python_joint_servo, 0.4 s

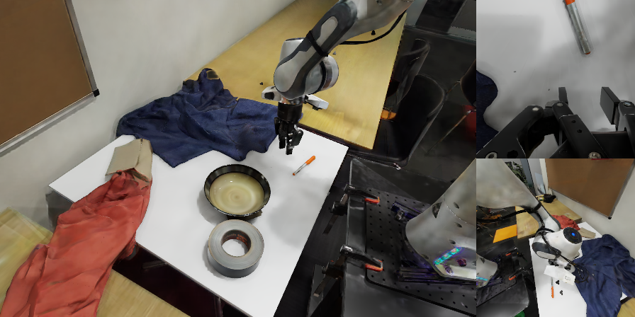R joints -29 29 -2 -128 10 144 -81, 416 -237 98, -14 18 -97, -62 75 23, 40. Camera 409 520 731, 15 -71 -69, -95 -29 9
arm.servo_j([-0.514, 0.505, -0.028, -2.227, 0.175, 2.506, -1.410])
arm.gripper.move(0.040)

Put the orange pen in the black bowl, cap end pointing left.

arm.servo_j([-0.565, 0.467, -0.043, -2.427, 0.083, 2.785, -1.636])
